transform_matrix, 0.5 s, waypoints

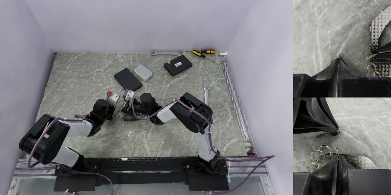R 297 105 35, 29 90 -32, 95 -31 -1, 4. L 306 172 27, 79 -24 -56, -39 -91 -16, 3. Camera -175 7 957, 51 -3 -86, -1 -100 3
right matrix: 0.113 0.950 0.292 0.297 0.298 -0.313 0.902 0.105 0.948 -0.015 -0.318 0.035; gripper: 0.004
left matrix: 0.470 -0.388 0.793 0.306 -0.342 -0.908 -0.241 0.172 0.814 -0.157 -0.559 0.027; gripper: 0.003

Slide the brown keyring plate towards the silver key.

right matrix: 0.109 0.950 0.294 0.298 0.299 -0.313 0.901 0.105 0.948 -0.011 -0.318 0.035; gripper: 0.000
left matrix: 0.499 -0.390 0.774 0.307 -0.346 -0.908 -0.235 0.181 0.795 -0.150 -0.588 0.023; gripper: 0.000
